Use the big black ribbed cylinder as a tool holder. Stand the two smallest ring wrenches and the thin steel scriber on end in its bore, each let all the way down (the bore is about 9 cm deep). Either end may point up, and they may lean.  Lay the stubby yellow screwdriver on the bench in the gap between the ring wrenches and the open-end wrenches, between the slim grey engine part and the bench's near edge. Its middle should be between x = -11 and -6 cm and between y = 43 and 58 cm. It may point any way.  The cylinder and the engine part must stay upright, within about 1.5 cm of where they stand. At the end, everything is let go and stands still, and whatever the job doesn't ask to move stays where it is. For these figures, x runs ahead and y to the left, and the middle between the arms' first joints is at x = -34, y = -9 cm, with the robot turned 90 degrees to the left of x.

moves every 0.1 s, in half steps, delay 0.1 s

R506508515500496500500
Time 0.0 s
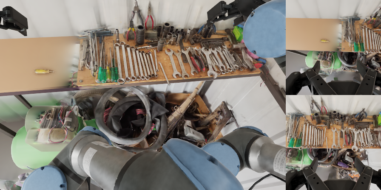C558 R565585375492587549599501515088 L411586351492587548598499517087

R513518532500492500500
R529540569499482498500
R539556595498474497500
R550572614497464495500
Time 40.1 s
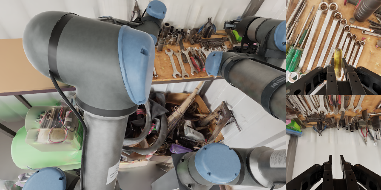C558 R596609415494549587400499494021 L510670423487597523588500548021

L659504524500538500490
L630528519500532500490
L605550517500526500490
L555578508500514500490
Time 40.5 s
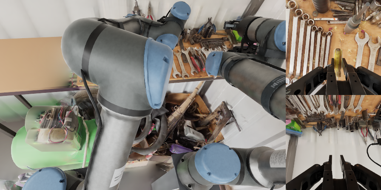C558 R596609415494549587400499494021 L536673427493597525596500528021

L528584505
L502572499
L502552499
L502528499
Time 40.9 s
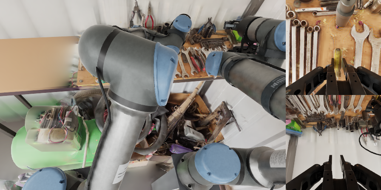C558 R596609415494549587400499494021 L541686428494597525597500524021

L500518500
L501508497
L501504497
hold
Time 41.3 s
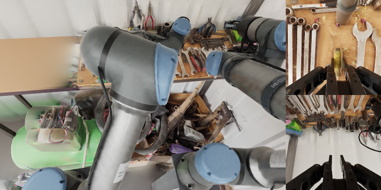C558 R596609415494549587400499494021 L541689428494597525597500524021

hold
hold
L500502500500500500520
L500504500500500500520
L500490500500500500521
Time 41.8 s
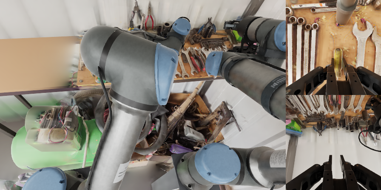C558 R596609415494549587400499494021 L541689428494597525597500524024

L500476500500500500515
L500438496500500500508
L501410493500500500506
L499394482500500500505
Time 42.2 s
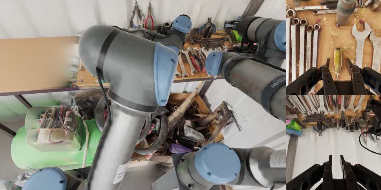C558 R596609415494549587400499494021 L541684427494597525597500523044

L499398478
L497420479
L497446483
L498474492
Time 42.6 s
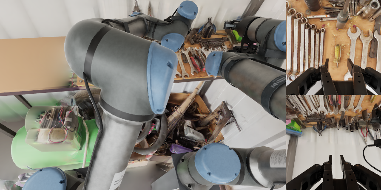C558 R596609415494549587400499494021 L541668423494597525597501523047

L500488496
hold
hold
hold
hold
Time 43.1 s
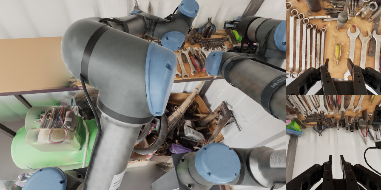C558 R596609415494549587400499494021 L541666423494597525597500523047

hold
hold
hold
hold
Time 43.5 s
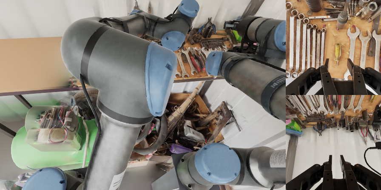C558 R596609415494549587400499494021 L541665423494597525597500523047

hold
hold
hold
hold
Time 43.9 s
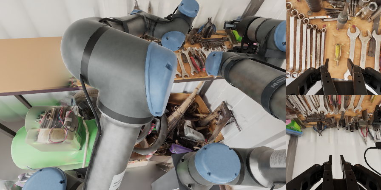C558 R596609415494549587400499494021 L541665423494597525597500523047

hold
hold
hold
hold
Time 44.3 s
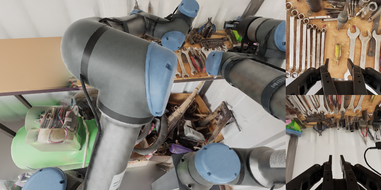C558 R596609415494549587400499494021 L541665423494597525597500523047

done
